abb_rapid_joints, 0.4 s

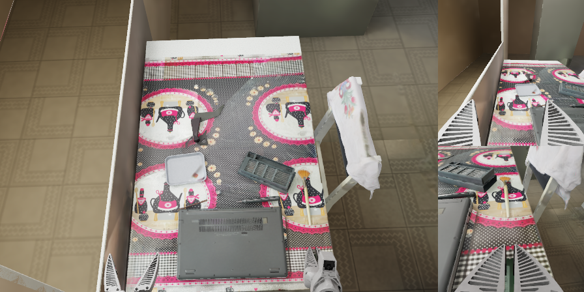R joints -102 3 8 -148 5 -51 1, 342 -288 20, 70 -6 -71, -10 -100 -1, 13. L joints 141 -17 -6 -161 -1 0 -18, 289 256 234, 94 0 -35, 0 -100 2, 119. Camera 36 6 1309, 49 1 -87, -2 -100 -2
T_ROB_R: MoveAbsJ [-101.7,2.5,8.2,-147.9,4.6,-51.3,0.9], vmax, fine, tool0;
T_ROB_R: g_MoveTo 13.5;
T_ROB_L: MoveAbsJ [140.8,-17.2,-5.7,-160.7,-0.7,-0.4,-18.3], vmax, fine, tool0;
T_ROB_L: g_MoveTo 119.2;

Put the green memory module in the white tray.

T_ROB_R: MoveAbsJ [-102.4,2.3,7.8,-146.9,4.3,-49.5,0.9], vmax, fine, tool0;
